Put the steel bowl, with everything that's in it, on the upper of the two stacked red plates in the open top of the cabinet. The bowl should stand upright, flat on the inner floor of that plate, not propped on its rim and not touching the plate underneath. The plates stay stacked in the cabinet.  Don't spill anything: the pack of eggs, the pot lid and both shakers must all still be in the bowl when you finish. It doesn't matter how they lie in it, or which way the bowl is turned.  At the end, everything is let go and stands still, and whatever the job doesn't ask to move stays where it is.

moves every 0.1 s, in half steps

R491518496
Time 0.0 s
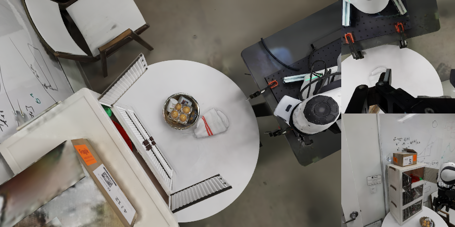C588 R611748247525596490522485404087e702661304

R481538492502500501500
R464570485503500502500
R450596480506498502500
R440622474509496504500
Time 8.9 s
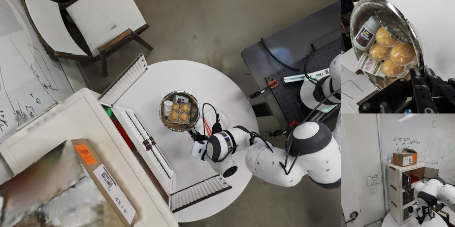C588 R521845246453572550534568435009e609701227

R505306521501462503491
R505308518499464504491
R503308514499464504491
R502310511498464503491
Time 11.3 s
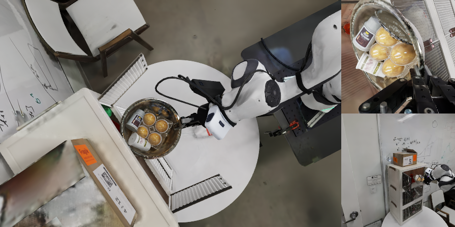C588 R506737246432568474570572505009e641655309

R399458484498462503491
R380464473496462502491
R376478468494470501491
R380488466494478501491
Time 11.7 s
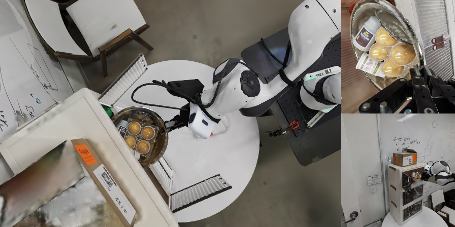C588 R494733242436568464567572516009e629666323

R398496476494486501491
R412496483496492502491
R433492495
R448488505
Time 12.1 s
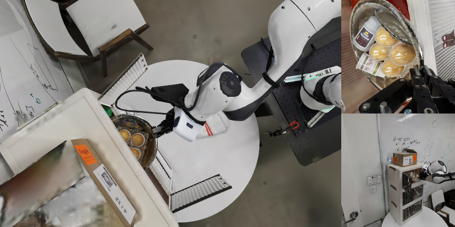C588 R487734238439568459568572518009e620674325

R459486511
R462486513
R465486512
R465486512
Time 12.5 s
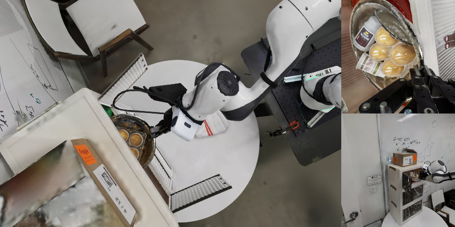C588 R485734238439567459567572518009e618674325

R472488510
R479492505
R491496503
hold
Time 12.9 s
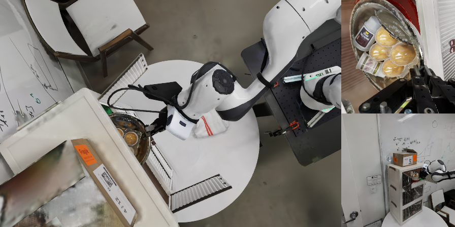C588 R482733239438567459566573518009e617675324

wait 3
R491506496
R477514491
R455524484
R438530474501500498491
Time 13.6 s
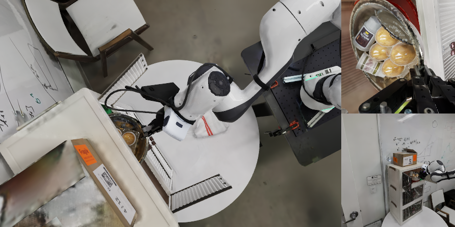C588 R479735238438568460567572519009e614676322

R427534469
R423538467
R426544473
R430546478
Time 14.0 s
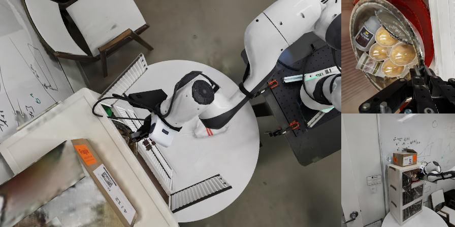C588 R469740234438568460567572519009e605681317

R434548484
R438546484
R449542489
R460540492
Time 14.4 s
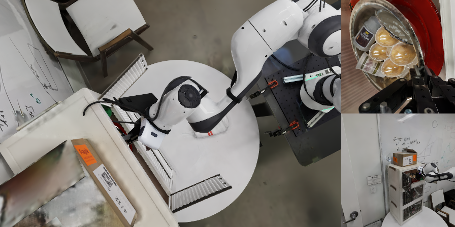C588 R462746231439568459567572518009e599688314

R469534496
R477528499
R483520500
R488512499
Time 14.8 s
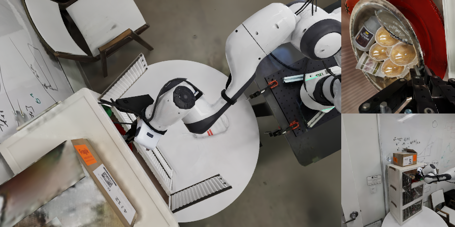C588 R459749231439568459567572518009e596691313

R492508502
R494506501
R494506501
R494506501
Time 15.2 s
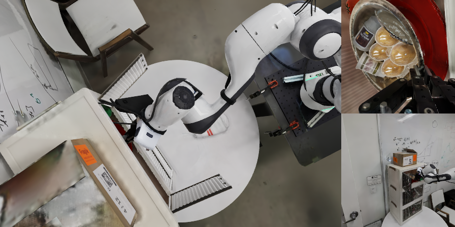C588 R459750231439568459567572519009e596692313

R496506499
R497506501
R500504500
R503504499
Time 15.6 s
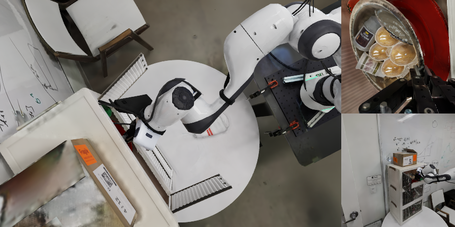C588 R458750231438567460566572520009e595692313

R503504499
R503504499
R503504499
R506504499
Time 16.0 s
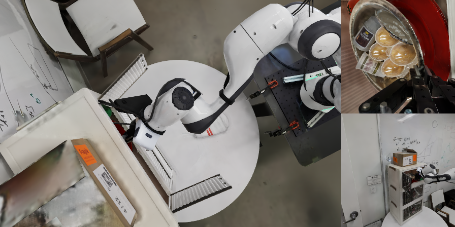C588 R458750231438567460566572519009e595693313

R506504499
R506504499
R506504499
R504504501
R504504501
R504504501
R504504501
R504504501
R504504501
R504504501
R504504501
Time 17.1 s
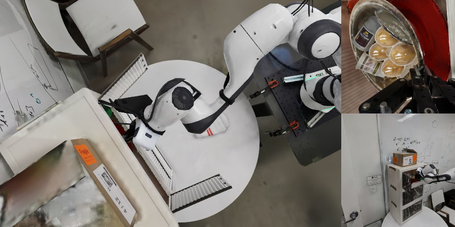C588 R458750231438568460567572518009e595693313

R504504501500500500514
R503504499
R503502499502500501513
R497498501502500501510
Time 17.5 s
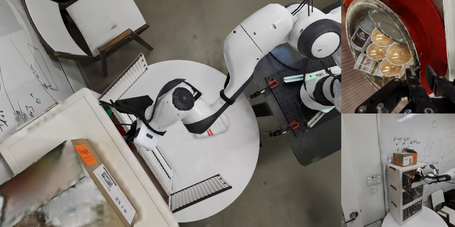C588 R459751230439568459567572519022e595693313

R493492503502502501511
R491490503501502503510
R500478510501502503514
R510464517501502503507
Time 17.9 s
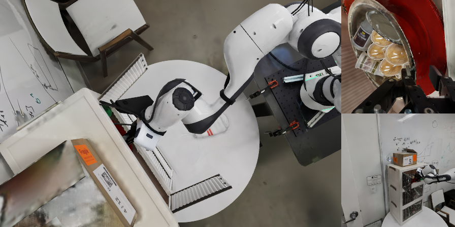C588 R459751231439568459567571519034e596692314

R536446532501502503512
R558432547502502501509
R590426567503502502526
R614426581506502502519
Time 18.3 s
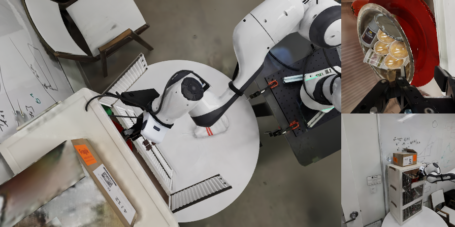C588 R464744235439567458567573517048e601689320

R625436583507502500532
R625446579506502499523
R605462560506502499520
R581474544504502498511
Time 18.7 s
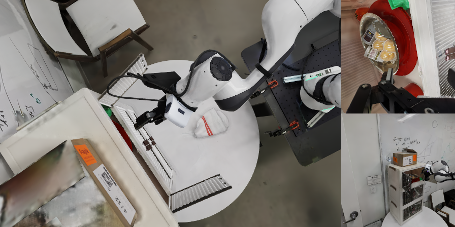C588 R482734248438567459566573518085e619679331

R550486522504500498505
R526492508
R509494501
R498492499
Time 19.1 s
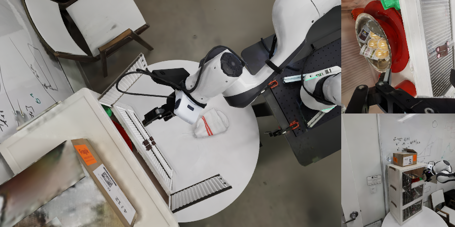C588 R488734250439568459567572518088e624677333

R494490501
R494488501
R493488503
R493490503
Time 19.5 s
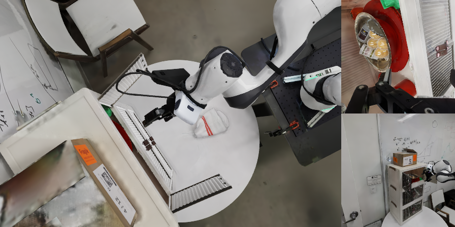C588 R488733249439568460568571518088e624676332

R492492504
R495494504
R496498502
hold
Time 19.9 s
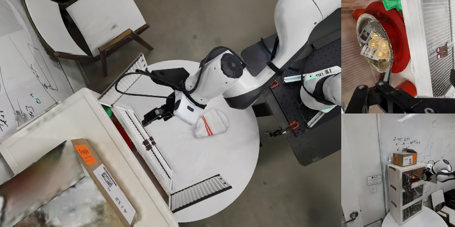C588 R487732250439568461567571519088e625675331

hold
hold
hold
hold
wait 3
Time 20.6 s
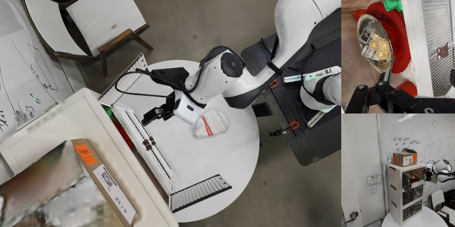C588 R487732250438568460567572519088e625675331

hold
hold
hold
hold
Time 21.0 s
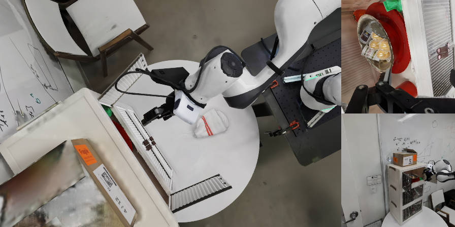C588 R487732250438568460567572519088e625675331

hold
hold
hold
hold
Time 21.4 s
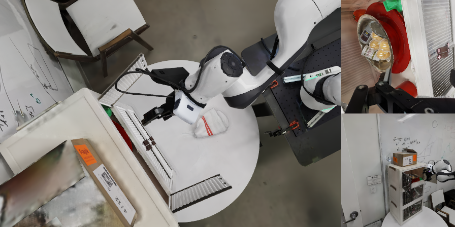C588 R487732250438568460567572519088e625675331

done
